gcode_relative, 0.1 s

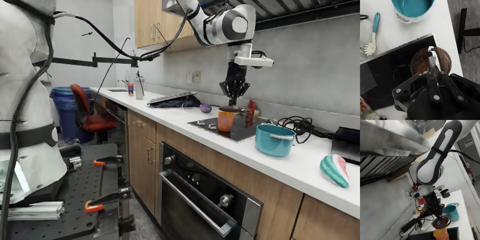R 657 72 134, 1 1 -100, -100 9 -1, 12. Camera 200 -465 233, 37 89 -26, 93 -37 5

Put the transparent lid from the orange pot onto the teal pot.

G91 G1 X0.5 Y-3.1 Z1.0 A0.0 B0.0 C0.0 S0.2
